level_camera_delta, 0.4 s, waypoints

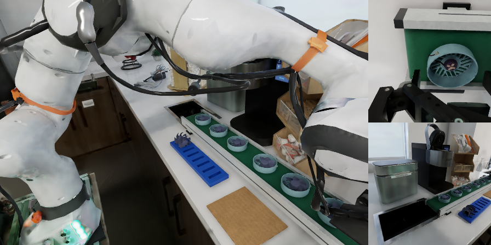R 343 416 228, 31 94 15, -47 1 88, 80. Camera 488, -5 48 88, 100 10 0

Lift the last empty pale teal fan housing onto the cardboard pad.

R496515500500500502499
